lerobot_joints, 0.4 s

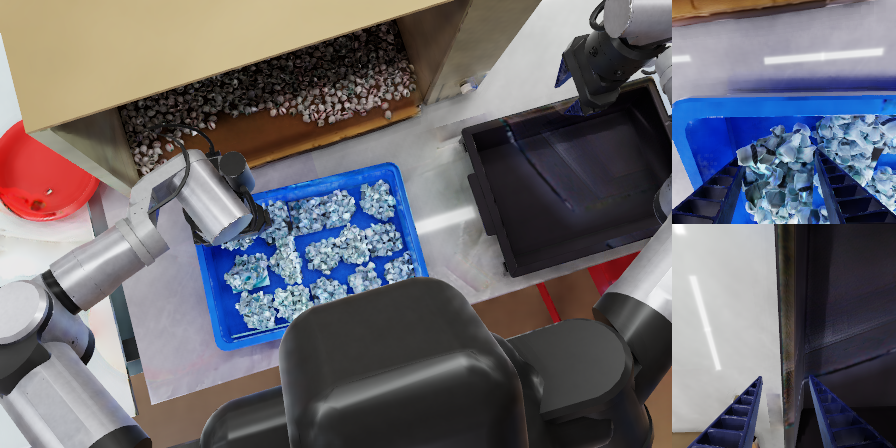R joints -60 -73 60 -50 -99 75 -11, 394 -499 94, 0 1 -100, -100 1 0, 48. L joints -65 45 -68 -98 69 82 25, 335 121 39, 0 0 -100, -5 -100 0, 64. Camera 134 1 1095, 16 -5 -99, -29 -96 0
{"right_j1.pos": -59.6, "right_j2.pos": -73.3, "right_j3.pos": 60.2, "right_j4.pos": -49.8, "right_j5.pos": -99.3, "right_j6.pos": 74.8, "right_j7.pos": -10.7, "right_grip.pos": 47, "left_j1.pos": -64.7, "left_j2.pos": 45.4, "left_j3.pos": -68.2, "left_j4.pos": -98.3, "left_j5.pos": 68.8, "left_j6.pos": 81.9, "left_j7.pos": 25.1, "left_grip.pos": 62}

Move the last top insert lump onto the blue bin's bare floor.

{"right_j1.pos": -59.6, "right_j2.pos": -73.3, "right_j3.pos": 60.2, "right_j4.pos": -49.8, "right_j5.pos": -99.3, "right_j6.pos": 74.8, "right_j7.pos": -10.7, "right_grip.pos": 48, "left_j1.pos": -63.4, "left_j2.pos": 44.1, "left_j3.pos": -69.3, "left_j4.pos": -95.9, "left_j5.pos": 67.3, "left_j6.pos": 80.0, "left_j7.pos": 25.9, "left_grip.pos": 23}
